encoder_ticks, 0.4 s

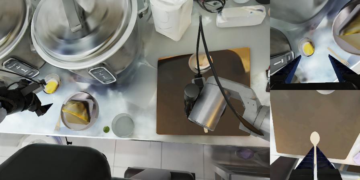R joints -61 -83 66 -129 -74 71 -35, 293 -260 60, 14 2 -99, 17 -98 0, 9. L joints 15 82 13 -120 72 60 122, 350 411 97, 42 -8 -90, -78 -55 -31, 102. Camera 158 -197 851, 26 24 -93, 6 -97 -23
1354,1099,2795,581,1205,2853,1648,9,2216,2982,2194,686,2865,2732,3432,102

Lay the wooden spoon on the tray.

1425,1027,2748,634,1169,2804,1560,0,2216,2982,2194,686,2865,2732,3432,103
